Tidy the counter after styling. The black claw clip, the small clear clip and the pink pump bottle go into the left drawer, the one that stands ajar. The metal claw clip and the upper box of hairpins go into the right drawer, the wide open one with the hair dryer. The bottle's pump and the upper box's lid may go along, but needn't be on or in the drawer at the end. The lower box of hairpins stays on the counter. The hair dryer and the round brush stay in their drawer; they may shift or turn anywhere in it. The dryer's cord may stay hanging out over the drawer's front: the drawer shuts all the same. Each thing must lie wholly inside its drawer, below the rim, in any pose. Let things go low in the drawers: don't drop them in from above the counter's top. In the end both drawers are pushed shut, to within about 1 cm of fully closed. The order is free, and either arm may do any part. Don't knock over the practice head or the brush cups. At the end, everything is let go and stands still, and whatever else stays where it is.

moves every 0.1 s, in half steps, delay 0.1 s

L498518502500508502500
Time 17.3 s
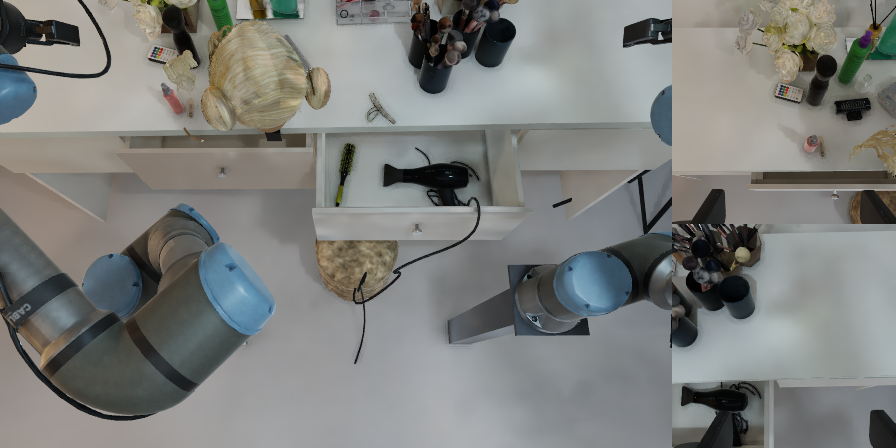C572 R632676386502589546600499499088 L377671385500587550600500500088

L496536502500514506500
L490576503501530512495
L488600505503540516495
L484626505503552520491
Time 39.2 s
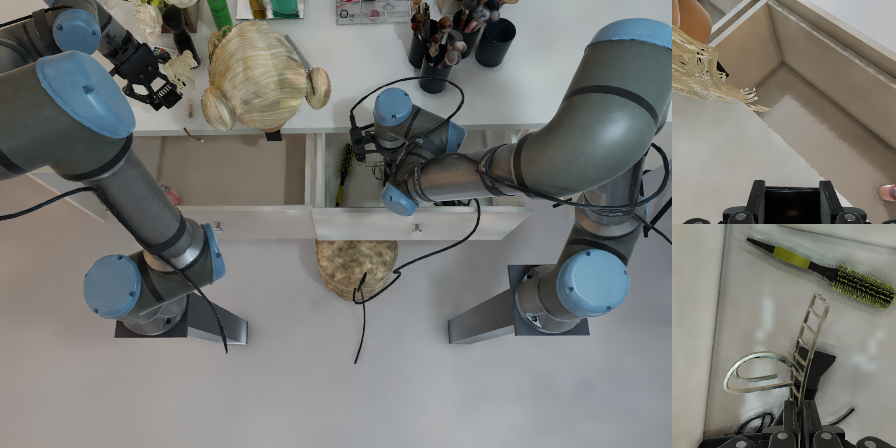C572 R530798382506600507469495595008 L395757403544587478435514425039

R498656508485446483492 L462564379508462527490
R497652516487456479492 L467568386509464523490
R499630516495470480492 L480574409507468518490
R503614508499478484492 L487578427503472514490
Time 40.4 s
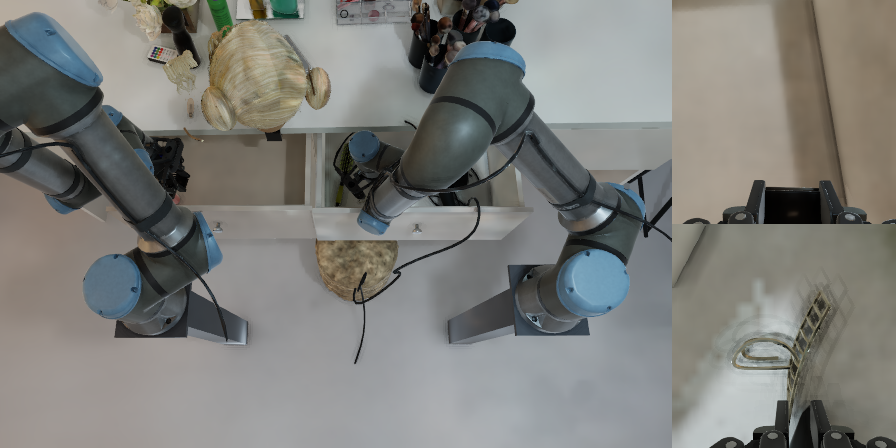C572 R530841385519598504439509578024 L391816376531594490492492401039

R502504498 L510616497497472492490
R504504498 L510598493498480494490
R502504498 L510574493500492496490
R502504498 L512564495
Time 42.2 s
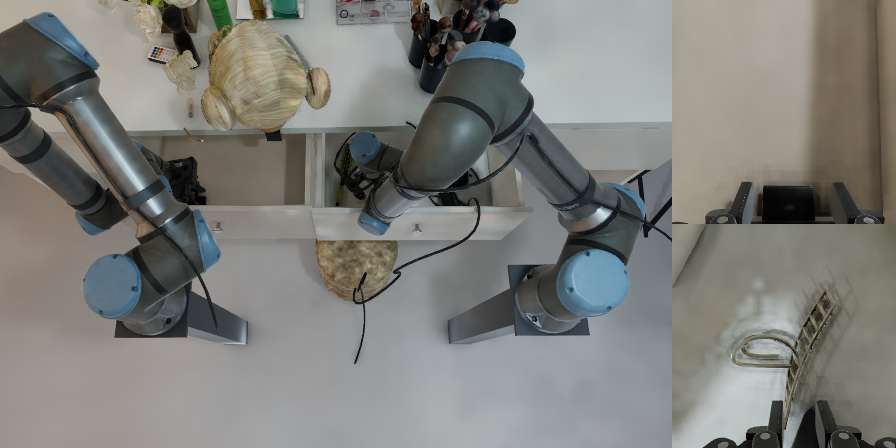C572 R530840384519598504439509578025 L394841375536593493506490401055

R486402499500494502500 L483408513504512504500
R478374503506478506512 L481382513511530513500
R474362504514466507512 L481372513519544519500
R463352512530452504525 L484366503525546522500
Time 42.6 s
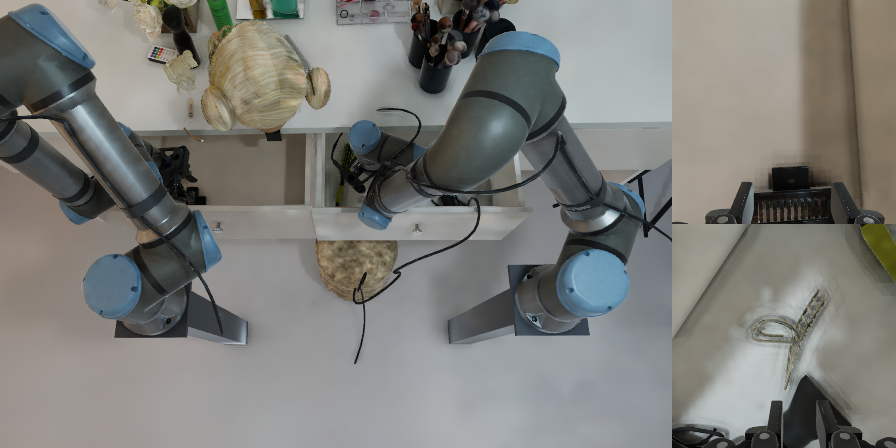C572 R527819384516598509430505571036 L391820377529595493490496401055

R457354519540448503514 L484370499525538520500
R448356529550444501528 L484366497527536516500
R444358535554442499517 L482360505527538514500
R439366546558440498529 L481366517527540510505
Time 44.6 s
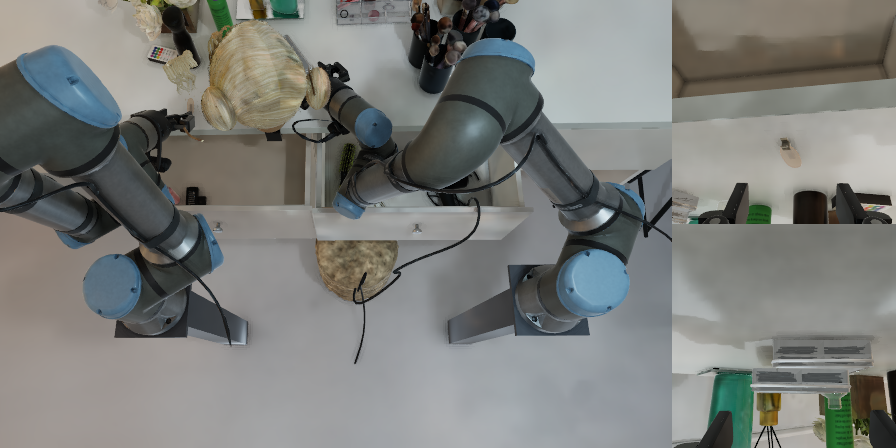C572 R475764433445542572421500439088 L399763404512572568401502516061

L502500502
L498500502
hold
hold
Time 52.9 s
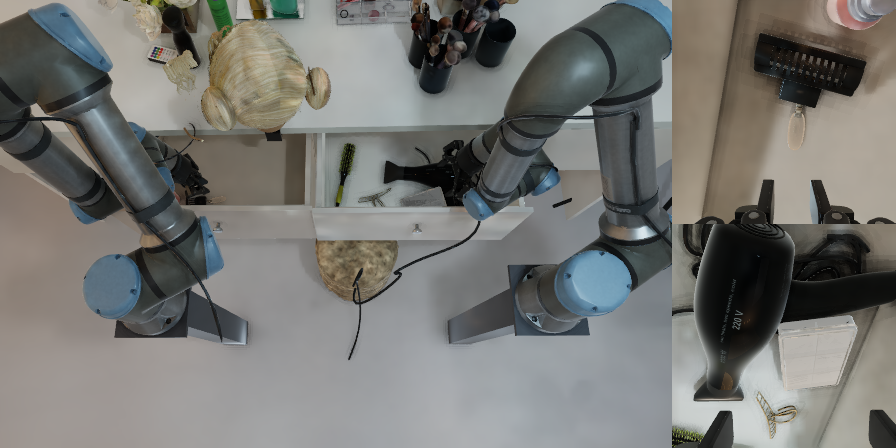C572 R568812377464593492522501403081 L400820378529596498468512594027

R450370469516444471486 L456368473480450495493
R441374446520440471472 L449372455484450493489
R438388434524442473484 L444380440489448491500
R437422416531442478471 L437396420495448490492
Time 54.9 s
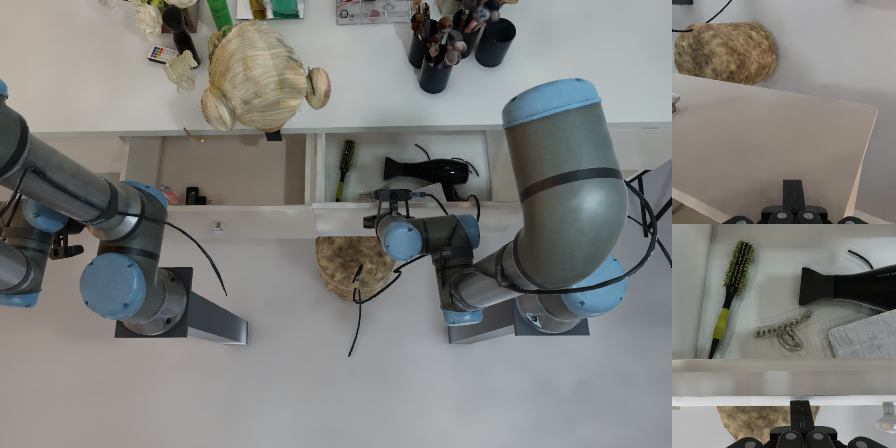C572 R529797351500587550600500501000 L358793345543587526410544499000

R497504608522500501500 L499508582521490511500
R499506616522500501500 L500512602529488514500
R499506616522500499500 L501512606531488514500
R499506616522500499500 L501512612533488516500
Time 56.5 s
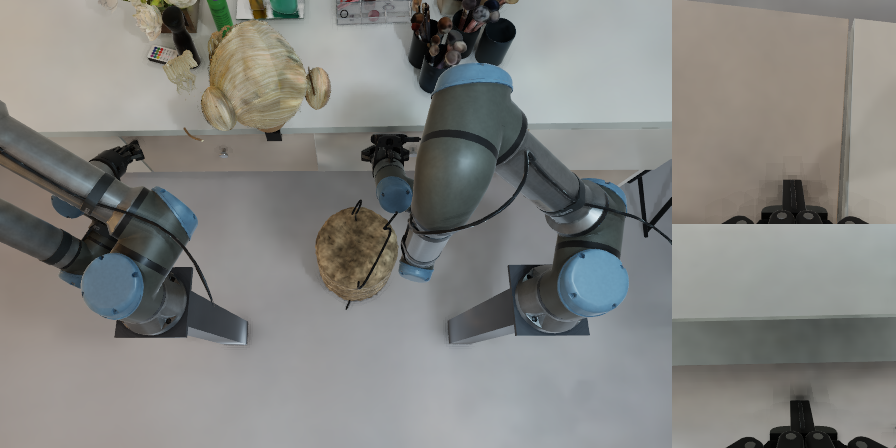C572 R528801402500565576600500500000 L357800402512564576402518500000

hold
hold
R499492488500500500514 L501494486500500500514
R500488474500500500511 L500488472500500500511
R499472450500498500540 L495472450500500500540
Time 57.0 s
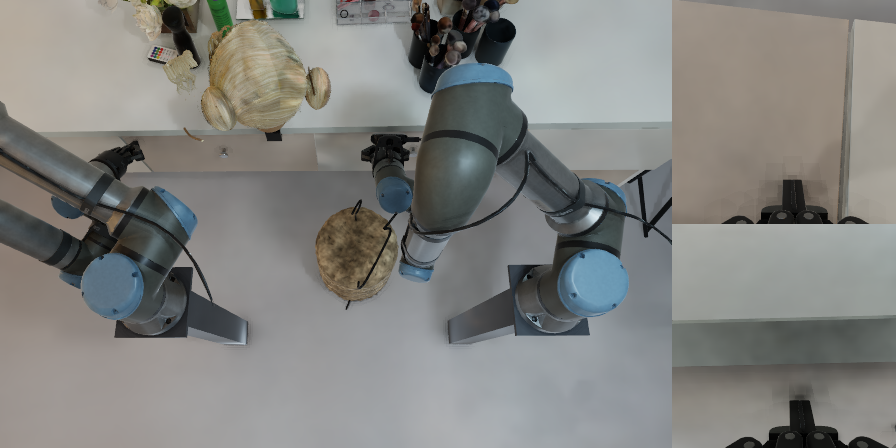C572 R528800400500565576600500500013 L358799399512564576402518500013

R498460438500500500534 L490460441500500502533
R498450440500500500540 L486452441500500502540
R499454448500500502540 L485454451500500500540
R500466464500498502540 L488466465500500500540
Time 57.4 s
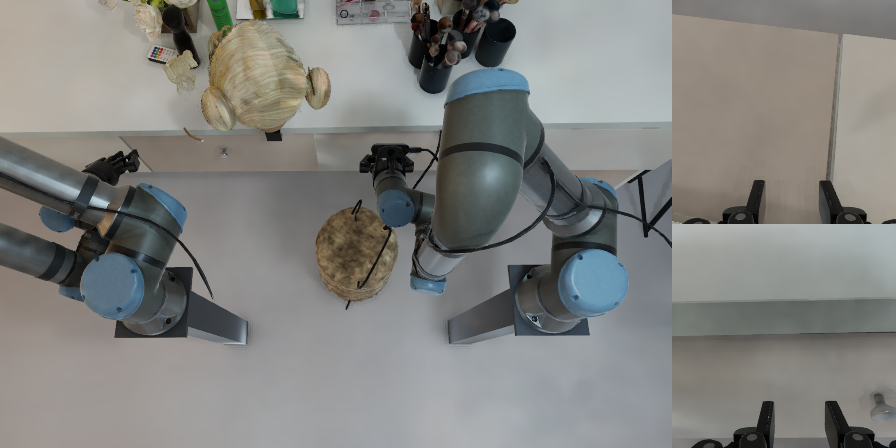C572 R528793391500565576600499500043 L356793390512564576402518500046

R498476474500500500539 L492476475500500500535
R499488488500500500527 L497490488500500502522
R498494494500500500516 L496494496500500500509
hold
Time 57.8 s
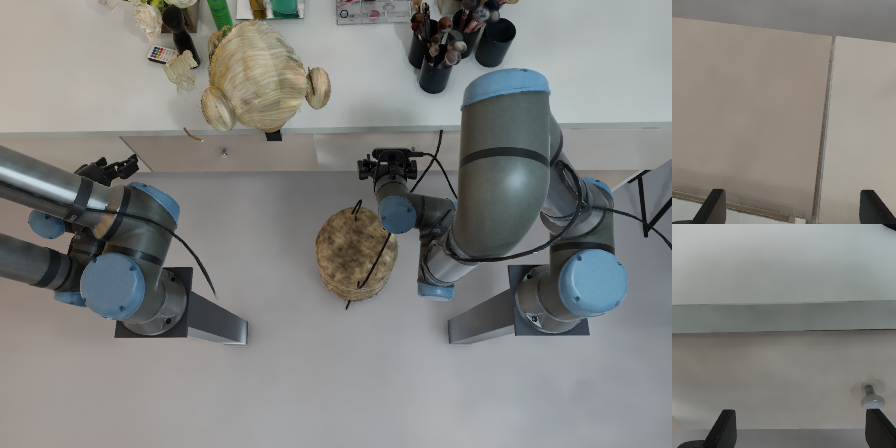C572 R528789387500565576600500500086 L355789386511564576402518500087

hold
hold
hold
hold
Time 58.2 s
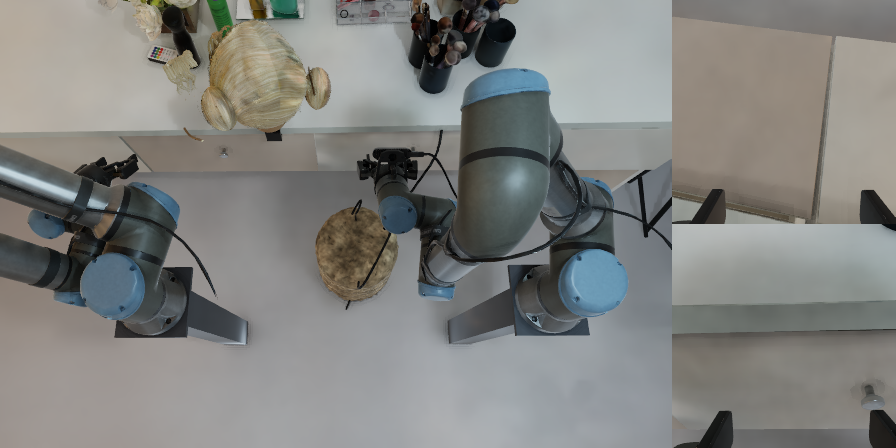C572 R528789387500565576600500500088 L354789386512564576402518500087

hold
hold
hold
hold
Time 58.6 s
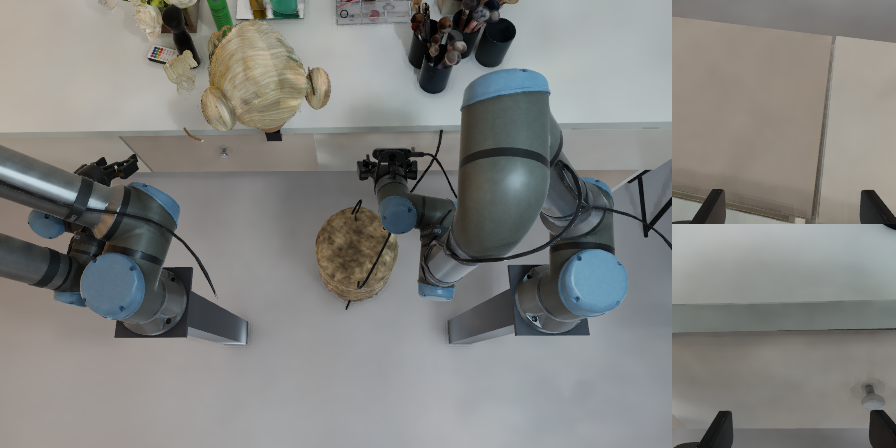C572 R528789386500565576600500501088 L354789386512564576402518500087

hold
hold
hold
hold
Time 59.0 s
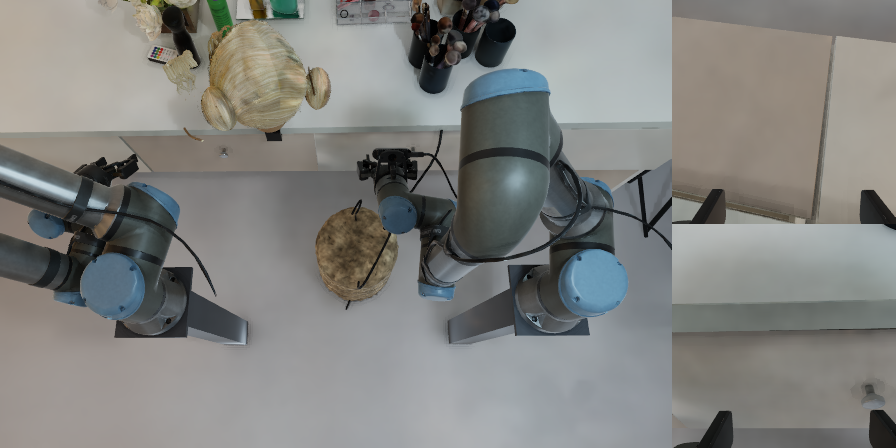C572 R528789386500565576600500501088 L354789386512564576402518500087

hold
hold
hold
hold
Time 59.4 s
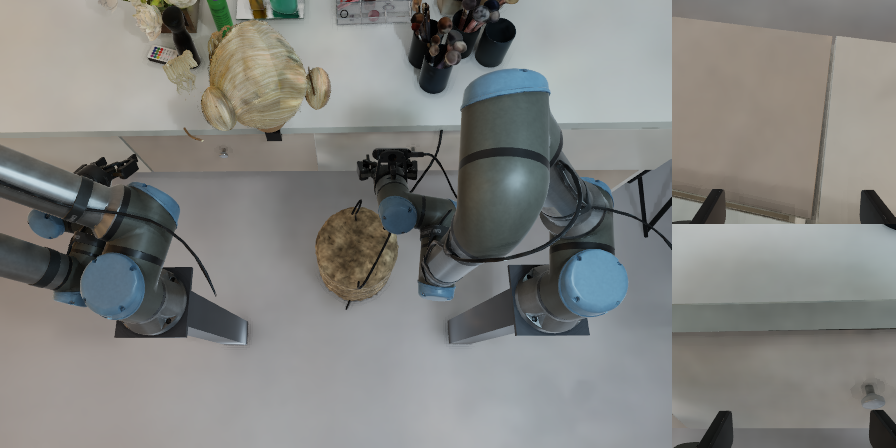C572 R528789386500565576600500501088 L354789386512564576402518500087

done
